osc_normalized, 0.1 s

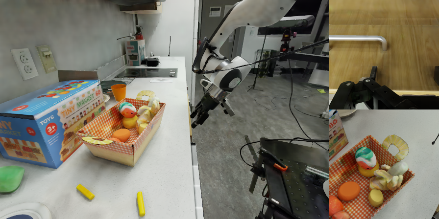R 512 -216 129, 52 14 -85, -28 96 -1, 84. Camera 375 451 546, 34 -82 -46, -93 -38 -2

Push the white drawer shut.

[0.010, 0.003, 0.000, 0.000, 0.000, 0.000, -0.91]
